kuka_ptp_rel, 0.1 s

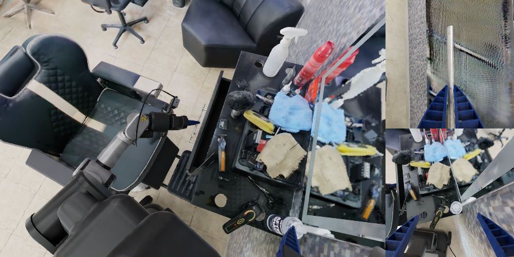R joints -56 -166 6 -115 17 -73 100, 249 -221 570, 59 6 -80, 14 -99 3, 102. L joints -5 26 9 -93 -102 -55 -101, 457 209 75, 66 -60 -45, 17 -47 87, 10. Camera 169 3 985, 27 21 -94, 62 -78 0

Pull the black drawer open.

L: PTP_REL {A1 0.29, A2 0.43, A3 0.60, A4 0.35, A5 0.94, A6 -0.44, A7 0.79}
L: GRIP(0.0)
